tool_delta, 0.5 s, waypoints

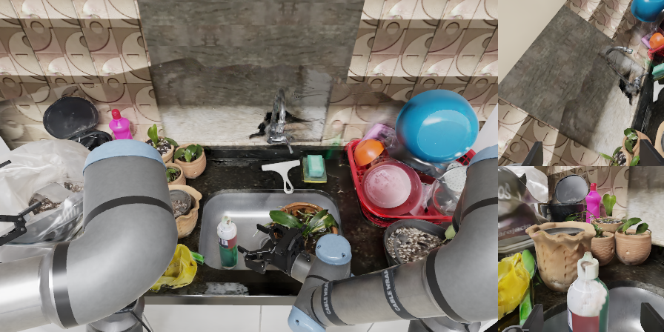R -4 850 545, -78 17 60, 60 0 80, 88. L -411 475 420, 56 11 82, 42 82 -39, 87. Camera 957, 0 72 70, 100 0 0

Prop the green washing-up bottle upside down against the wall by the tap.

R446500572500500500500 L500500500500500500501
